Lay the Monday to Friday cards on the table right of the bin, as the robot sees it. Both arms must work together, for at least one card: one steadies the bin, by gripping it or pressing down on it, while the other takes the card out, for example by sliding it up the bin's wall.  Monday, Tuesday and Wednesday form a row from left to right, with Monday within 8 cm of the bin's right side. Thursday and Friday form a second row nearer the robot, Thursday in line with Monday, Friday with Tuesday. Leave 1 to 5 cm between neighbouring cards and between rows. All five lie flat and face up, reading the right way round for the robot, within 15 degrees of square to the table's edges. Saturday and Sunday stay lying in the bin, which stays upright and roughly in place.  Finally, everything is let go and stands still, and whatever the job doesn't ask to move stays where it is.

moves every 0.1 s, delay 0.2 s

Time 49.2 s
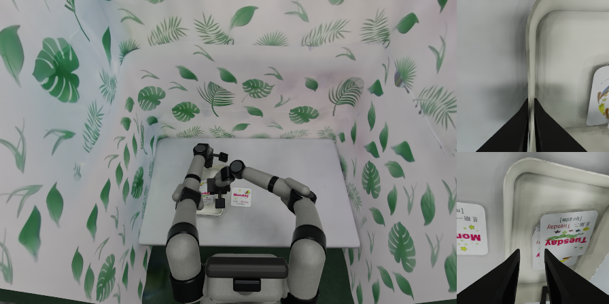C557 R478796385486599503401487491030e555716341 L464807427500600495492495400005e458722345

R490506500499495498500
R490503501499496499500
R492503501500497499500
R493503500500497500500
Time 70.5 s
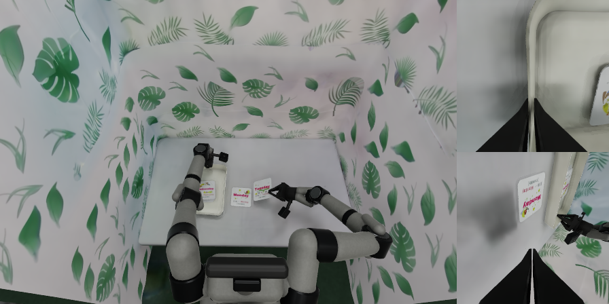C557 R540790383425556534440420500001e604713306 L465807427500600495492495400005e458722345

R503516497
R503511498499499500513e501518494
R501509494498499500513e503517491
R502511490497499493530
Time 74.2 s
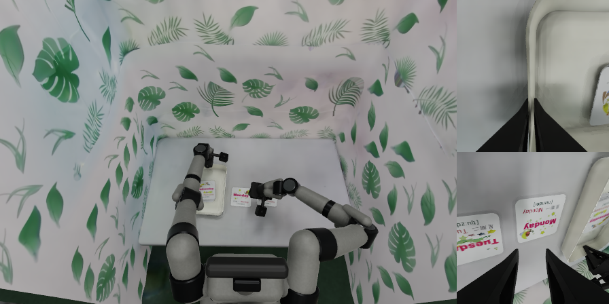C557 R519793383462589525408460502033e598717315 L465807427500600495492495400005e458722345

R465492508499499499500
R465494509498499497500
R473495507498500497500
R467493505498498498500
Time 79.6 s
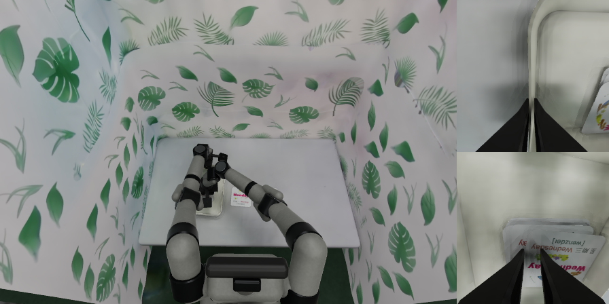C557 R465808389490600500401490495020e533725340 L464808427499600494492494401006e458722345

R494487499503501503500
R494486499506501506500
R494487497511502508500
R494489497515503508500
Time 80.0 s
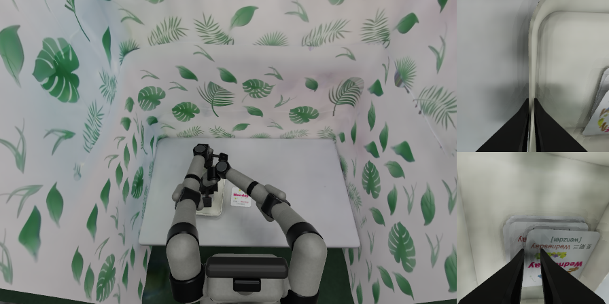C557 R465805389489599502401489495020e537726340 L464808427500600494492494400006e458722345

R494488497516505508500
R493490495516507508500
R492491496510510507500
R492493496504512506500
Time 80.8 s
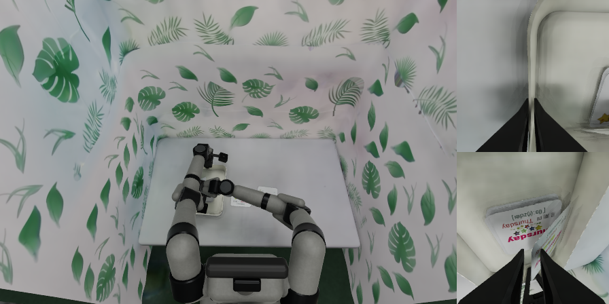C557 R461796389475591534405471510020e555734335 L465807427501600495492495400006e458722345

R501499500504498514500 L497501500
R499497502507503513500 L498500499
R494498500509506514494 L498501498
R493500498509507513494 L497500500
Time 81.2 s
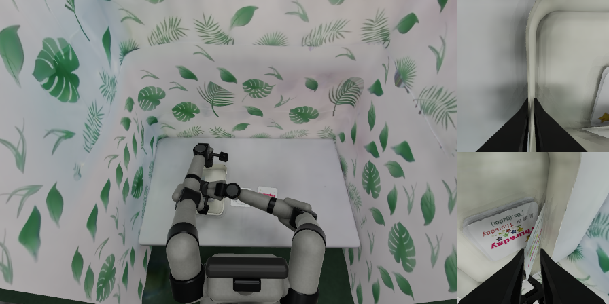C557 R459794389456582538413451506020e560738332 L465807427501600495492495400006e458722345

R494504496506505509490 L495501500
R496504497503504506492 L497502498
R498500499502502503494 L499502498
hold
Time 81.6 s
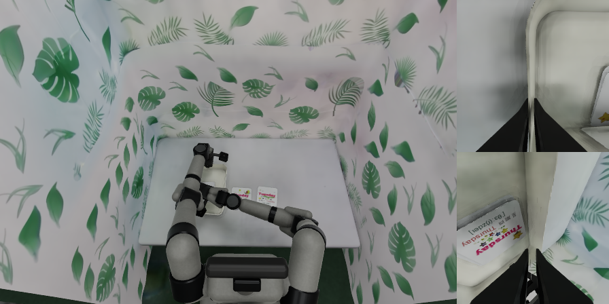C557 R455793389447569549422437505006e562743328 L465807428500600495492495400005e458722345

R506487498500500503500
R510473497500500506500
R517467496501500508500
R525470500502501507500
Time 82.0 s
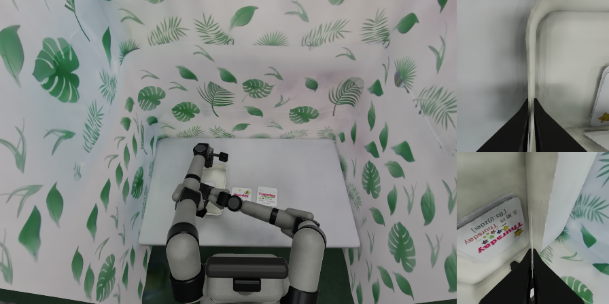C557 R456791388445567550425435505001e565744326 L465807427500600495492495400005e458722345

R521485503501502503500e521487498
R511496504e508491502
R503498504
hold
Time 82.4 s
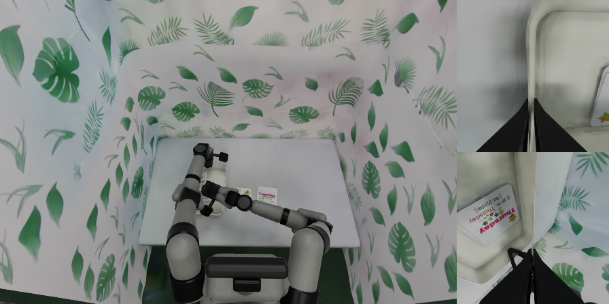C557 R463781387440562551430429504001e573741324 L465807427500600495492495400005e458722345

hold
hold
hold
hold
hold
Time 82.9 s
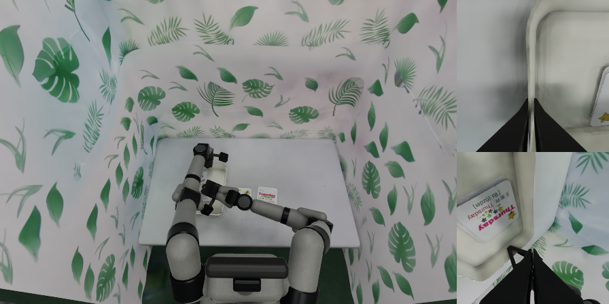C557 R463781387440562551430429504001e574740325 L465807427500600495492495400005e458722345

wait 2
R514500498500500501500
R529500495500500502500
R541502495
R530503497500500500500
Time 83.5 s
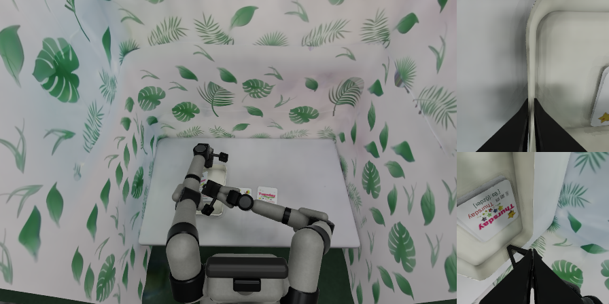C557 R465780387439560551431427504001e576739324 L465807427500600495492495400005e458722345

R528502496500499501500
R530499494
R538500494500499502500
R527502499
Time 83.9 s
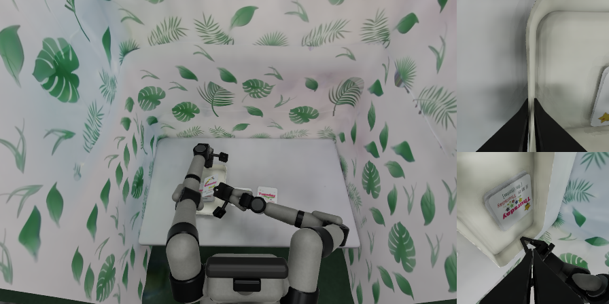C557 R477781384438559551433426504001e586735319 L465807427500600495492495400005e458722345

R525501497
R528499494499498501500
R537501495500498501500
R541504497500499501500
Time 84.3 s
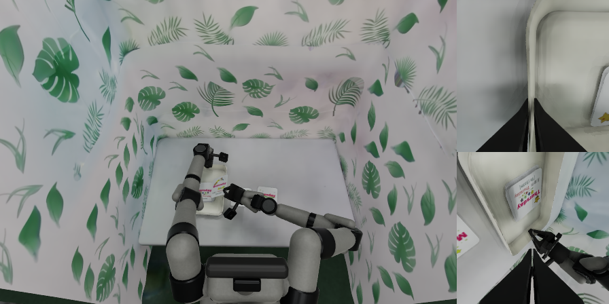C557 R488781382436558551435424504001e593729314 L465807427500600495492495400005e458722345

R539502495
R535501495
R535501495500499501500
R536500495
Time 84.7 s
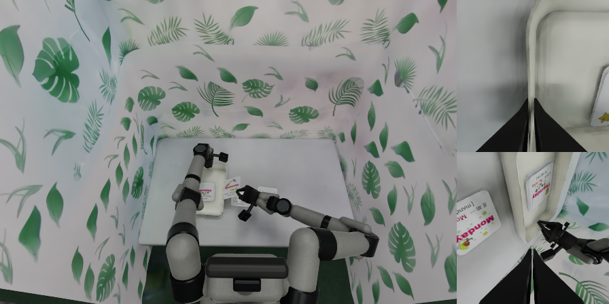C557 R504782381435556551436423503001e601721308 L465807427500600495492495400005e458722345

R533501496499499501500
R533502496
R535502497500499501500
R533503498
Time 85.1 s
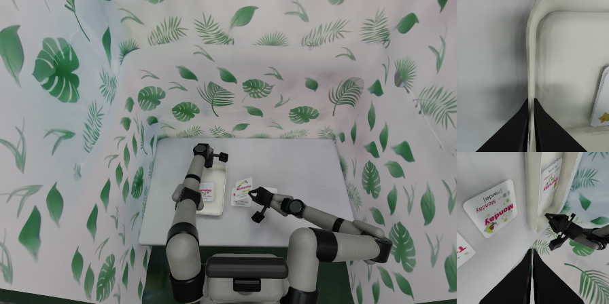C557 R517781379433555550438422503001e606714303 L465807427500600495492495400005e458722345

R535505498499499500500
R535503497
R531502499
R532503499
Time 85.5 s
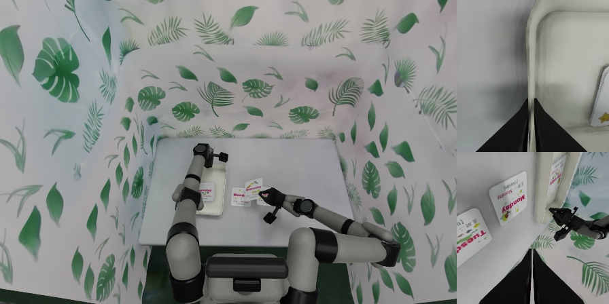C557 R529782378431553550440420501001e608709299 L465807427500600495492495400005e458722345

R533503498500499501500
R528503499
R531505499
R532505498
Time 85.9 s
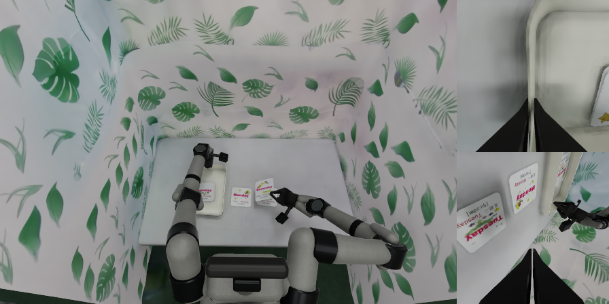C557 R542782378431552550440420501001e609705297 L465807427500600495492495400005e458722345

R526505499
R529506499
R530506498498498501500
R526506500e506512492
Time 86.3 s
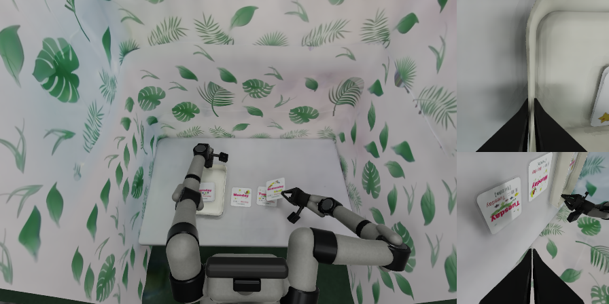C557 R553783379431552551440420501001e610704296 L465807427500600495492495400005e458722345

R524517494
R523527490496498500500
R525528492497499500500
R522538485494499500500
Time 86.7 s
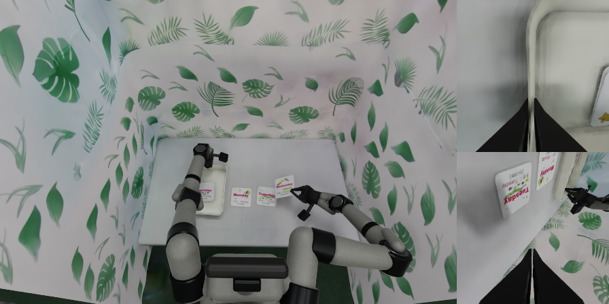C557 R565782383431551552440420499001e611710292 L465807427500600495492495400005e458722345

R519540488495499501500
R514532493497500502500
R505524494498501503500
R500522494498501503500e476541493
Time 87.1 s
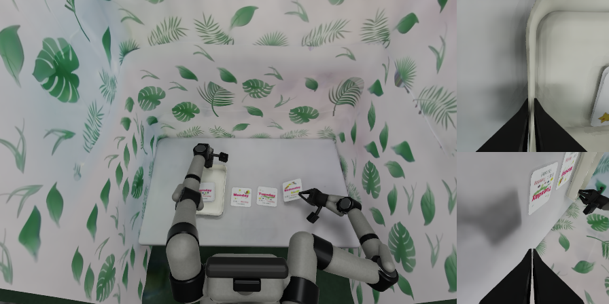C557 R576792382432554550438421500001e609731286 L465807427500600495492495400005e458722345

R500514497499500502513
R501507498499499501513
R506506498500498493530
R510509497500498486522
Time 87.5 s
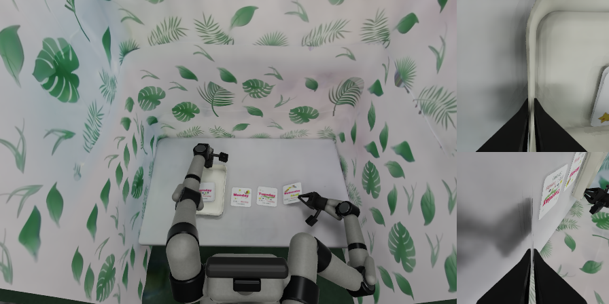C557 R575799381431552550441419502008e601747283 L465807427500600495492495400005e458722345

R512513498500499482513
R517520500500500481500
R520519496498501482500e509488497
R522510497499501483500e511485496
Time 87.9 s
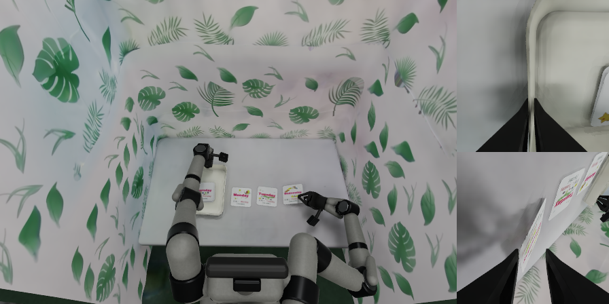C557 R578801381439562549428430500033e602746282 L465807427500600495492495400005e458722345

R509483497499500484500
R497463497499500484500
R492473494498498490500
R498497494498499496500
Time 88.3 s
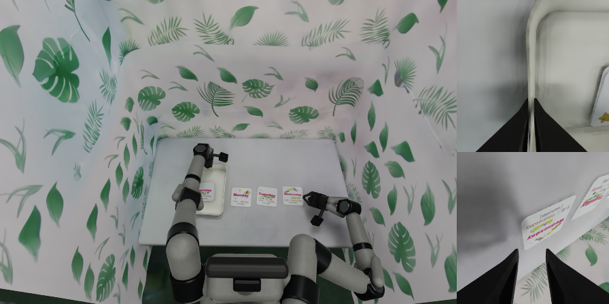C557 R584799381456574550415448503033e605742280 L465807427500600495492495400005e458722345

R503512491496500499500
R501509493497500499500
R502505495
R501504495
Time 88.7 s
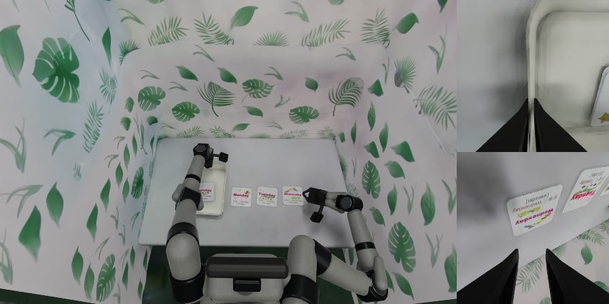C557 R583793382460577550412453502033e606741279 L465807427500600495492495400005e458722345

R501504496
R501503498
hold
hold
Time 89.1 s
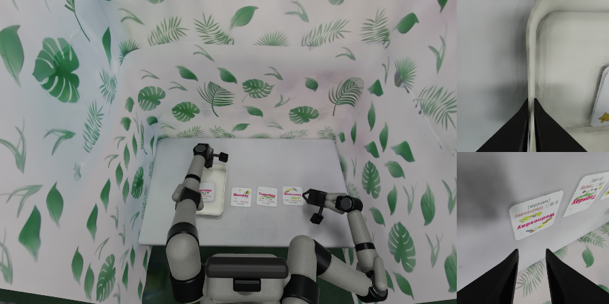C557 R583794380460578549412453502033e606741278 L465807427500600495492495400005e458722345

R486499501499499500500
R470497501
R458494502498498501500
R471493504
R474493505499499500500
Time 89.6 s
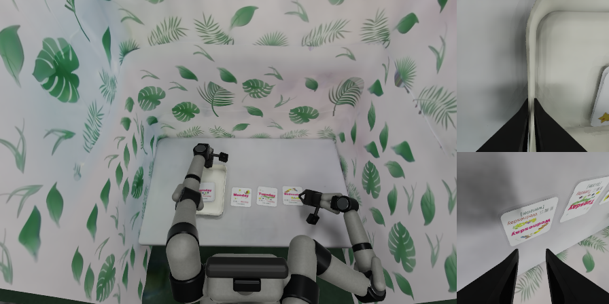C557 R576796380461579547411454504033e605742279 L465807427500600495492495400005e458722345

R468493505499499500500
R459491505499498501500e500497512
R476492506e502495509
R478491508501500499500
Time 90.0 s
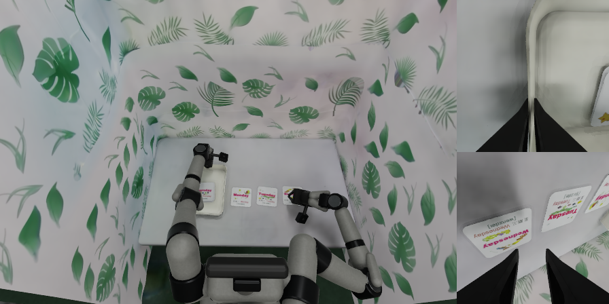C557 R564795380460581542411455503033e603744281 L465807427500600495492495400005e458722345

R471494507499500498500
R462491506499499500500
R463489508499499500500
R464491509499499499500
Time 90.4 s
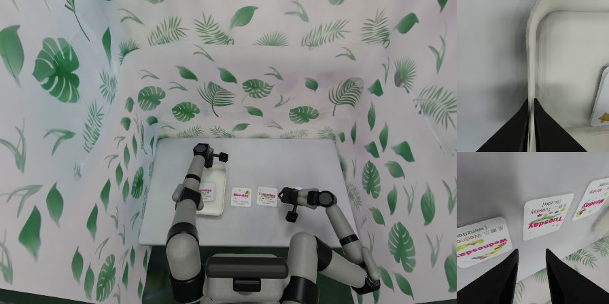C557 R553795381462584539410457503033e603744286 L465807427500600495492495400005e458722345

R466491509499499500500
R466491509499500500500
R465492508498500499500e490499522
R468493507498500499500e491498520
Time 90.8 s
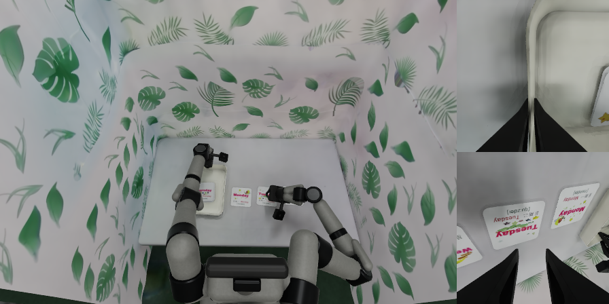C557 R539793382462586535409459502033e599746292 L465807427500600495492495400005e458722345

R470492509499500498496
R467493509498500498500
R469494506498499499500
R471493508498500499500
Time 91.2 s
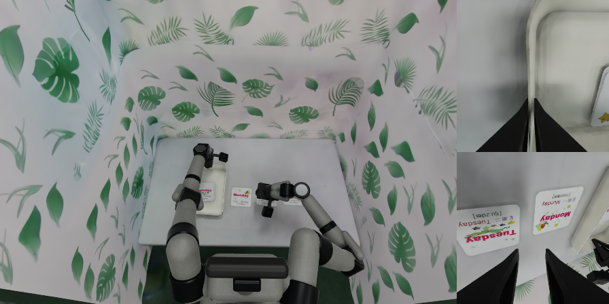C557 R526793383465588531407462502031e595746300 L465807427500600495492495400005e458722345

R467494507497500498500
R471495505497500499500
R470493506497499498500e484495522
R469496507496499496500e480493526
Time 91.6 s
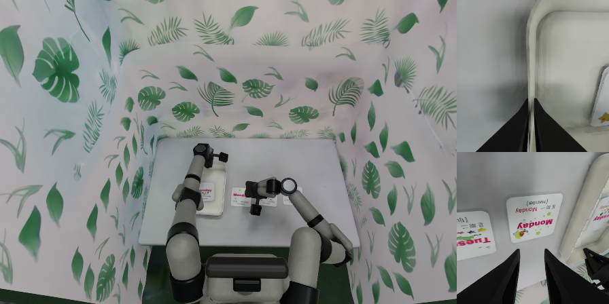C557 R514792384467591526406465502030e588748308 L465807427500600495492495400005e458722345

R474495506498499498500
R472492507498499499500
R470497505496499496500
R475497503497499498500
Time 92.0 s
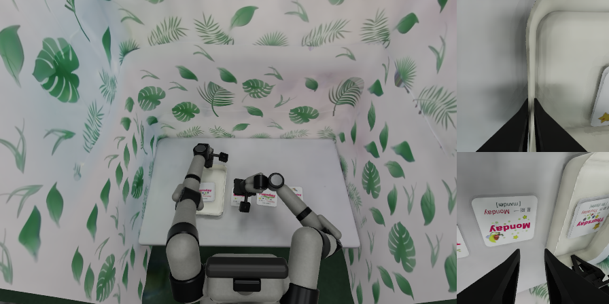C557 R503792385470593521405469500030e580748316 L465807427500600495492495400005e458722345

R473492504498499498500
R472496505496499496500e478484524
R463497503494498495500e471479529
R463492506495497496500
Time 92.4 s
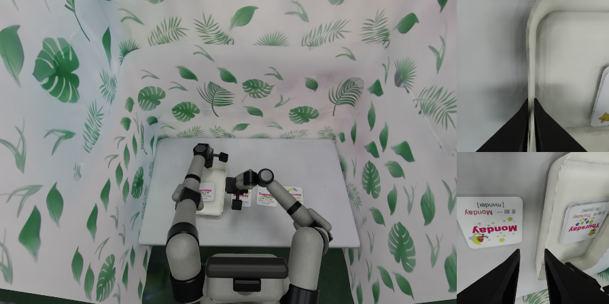C557 R494793386475596515403475500030e572746323 L465807427500600495492495400005e458722345

R468500508496497494500
R472510503496496493500
R479510500497495495500e474481516
R485509502499496496500e480480513
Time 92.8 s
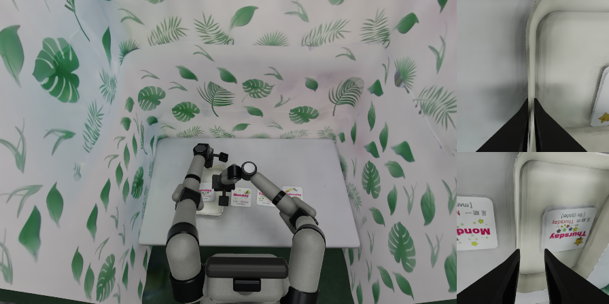C557 R481794388482598506402482498030e560740332 L465807427500600495492495400005e458722345

R489506505500497497500
R492509503499498497500
R490507500499497498500
R492505501
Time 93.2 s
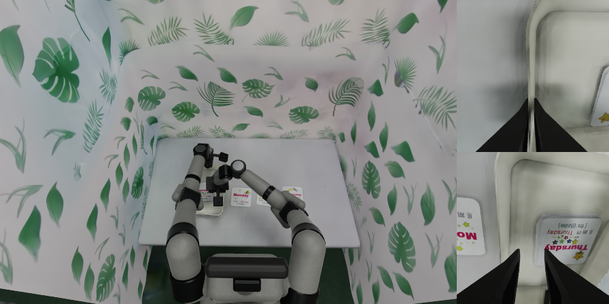C557 R477799388490599502401490494030e551735337 L465807427500600495492495400005e458722345

R493503502500499499500
R495503502e491490505
R496502502500499499500e492489505
R496501503500499499500
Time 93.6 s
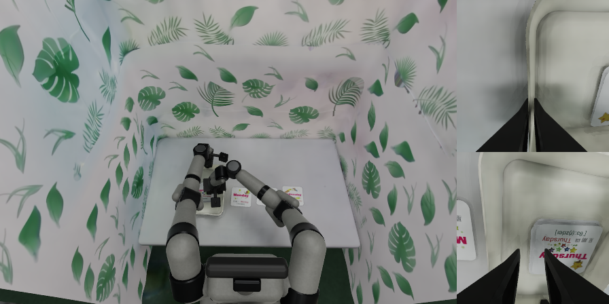C557 R475802388492600500401492491030e546734338 L465807427500600495492495400005e458722345

R495501502
R495502501500499500500
R497501502
R498499501
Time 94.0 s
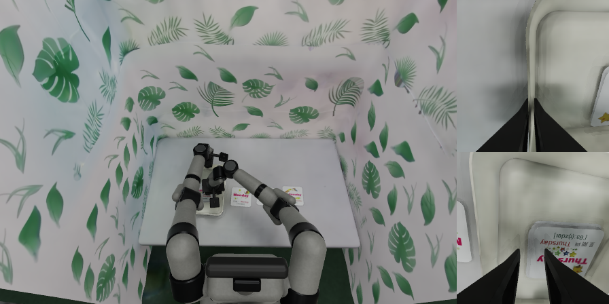C557 R473804388495600499401495490030e543732339 L465807427500600495492495400005e458722345

R499498502
R499498502
R499498502
R499498502
R500498501
R500499501
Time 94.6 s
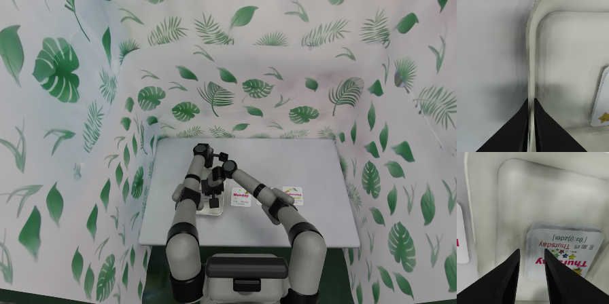C557 R473804387495600499401495489030e542732339 L465807427500600495492495400005e458722345

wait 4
R497507501500500498500
R493513501500499496500
R492513499
R491509497
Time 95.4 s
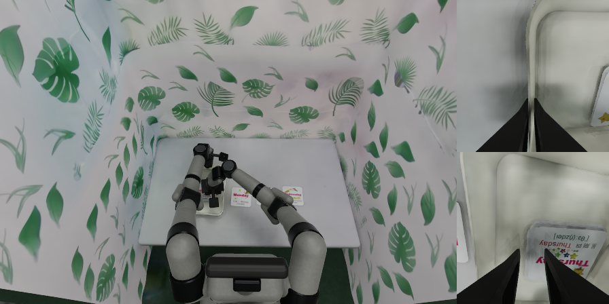C557 R473806388497600500401497490030e541731339 L465807427500600495492495400005e458722345

R496506499500500502494
R500506498499500502494
R492504498498500505492
R485504499498500508495
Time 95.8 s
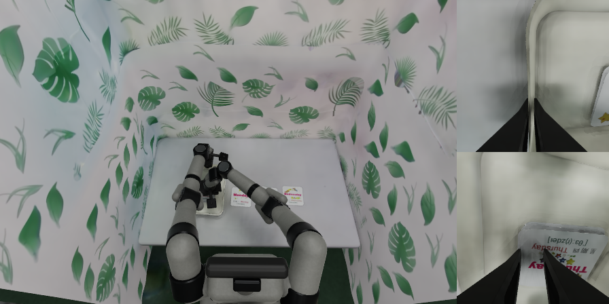C557 R470808389497600501401497488026e535730339 L465807427500600495492495400005e458722345

R483505495499504505500
R481505490499507502500
R486503491498506501500
R490501491498502501500 L502499500
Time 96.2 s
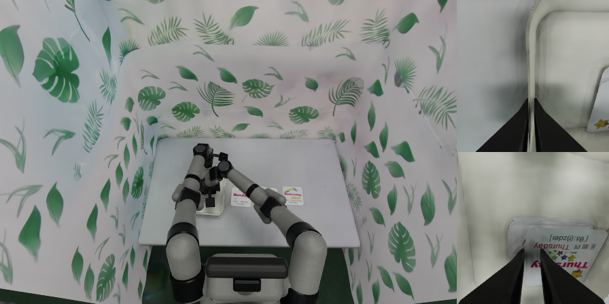C557 R467808390490600501401491492019e534730339 L464807427500600495492495400006e458722345

R493499492 L503499500
R494498494 L503499501
R494495495 L503499501
R494493496 L502499500
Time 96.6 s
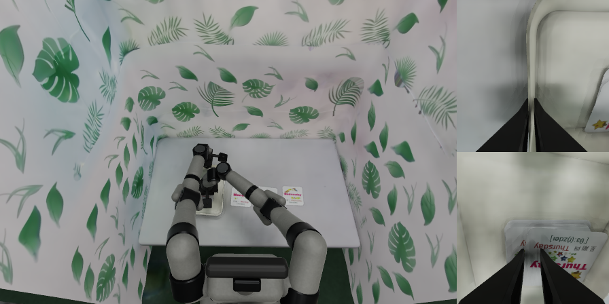C557 R465808389491600501401491495019e534732338 L464808427500600495492495400005e458722345

R494493497 L503499500
R494492498
R494490497502500504500
R494488496505501506500
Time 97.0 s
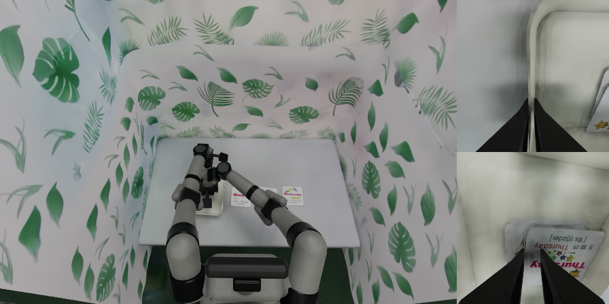C557 R465807389491600500401491495019e536733338 L464807427499600495492495400005e458722345

R494489496510502508500
R494492494514503508500
R494494492515506508500
R493495492515508507500
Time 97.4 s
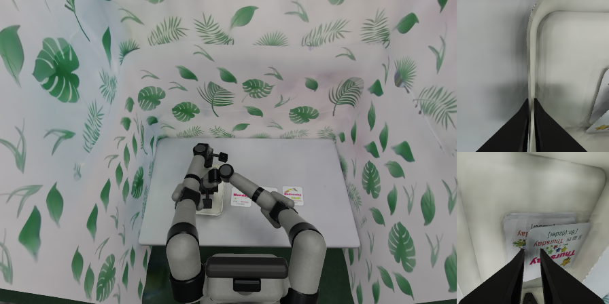C557 R464802389485598512401485495019e544736336 L464807427500600495492495400005e458722345

R493496493509510507500e515512489
R493496494503512507500e508510492
R493494496501511509500
R493494495500509511500
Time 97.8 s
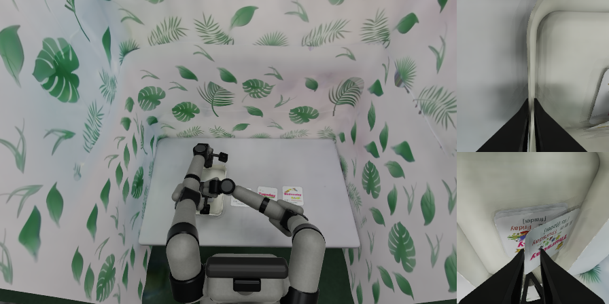C557 R463799389480593532403478503019e553742332 L464807427500600495492495400005e458722345

R496497495500502514500
R500499498500496516500
R499499499500496515500
R496497500499499514500
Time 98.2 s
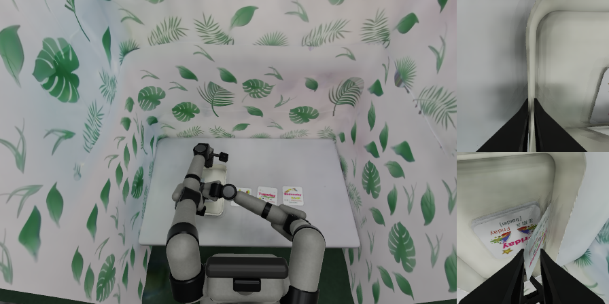C557 R458795387465587535409460508019e556745328 L465807427500600495492495400005e458722345

R493499497498499514494
R492500497499499514494
R494501498499500510490
R496504497498500506492
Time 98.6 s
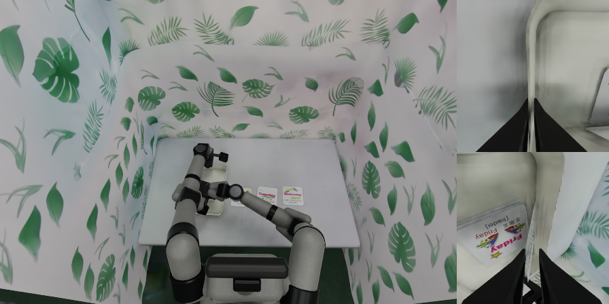C557 R456793388447578535418442505015e560748326 L465807427500600495492495400005e458722345

R498502499499500503495
R500502499
R507489498499500503500
R511474497500500506500
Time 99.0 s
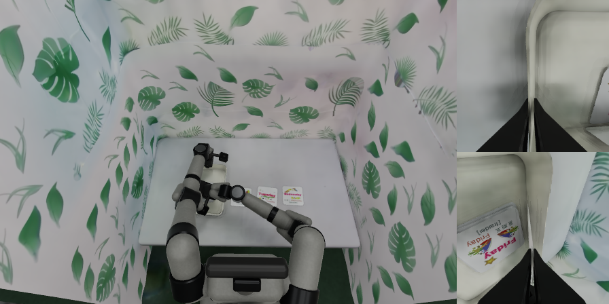C557 R455793388442574534423436505002e561749324 L465807427500600495492495400005e458722345

R518467496500500508500
R524474494500500507500e532490494
R519489497499501503500e522491497
R510499501
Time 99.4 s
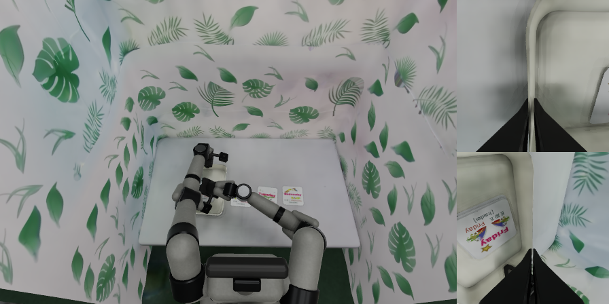C557 R459782386435568534429430504001e567748323 L465807427500600495492495400005e458722345

hold
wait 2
R512501492500500501500
R524500483
R532502477500500502500
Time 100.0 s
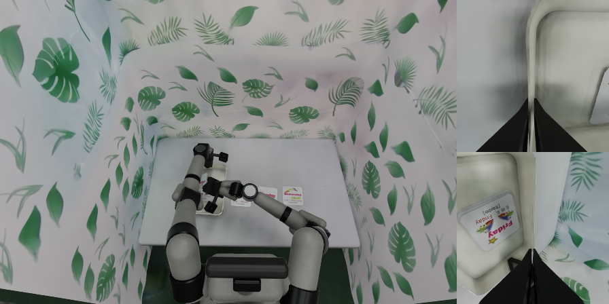C557 R464780386434567534430429504001e573746321 L465807427500600495492495400005e458722345

R523507484
R522507483498500502500
R524502480
R529503478499500502500
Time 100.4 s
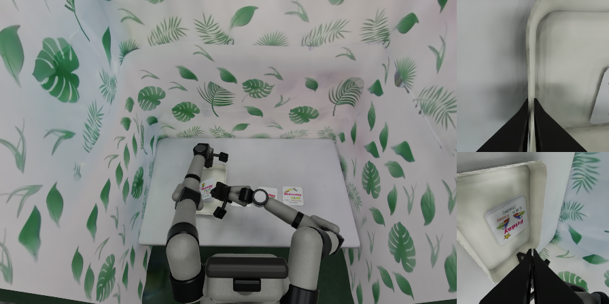C557 R473780379432565535431427503001e583744315 L465807427500600495492495400005e458722345

R531506478499500502500
R530505476
R526505481499500501500e524479485
R526504482499501502500e523475487
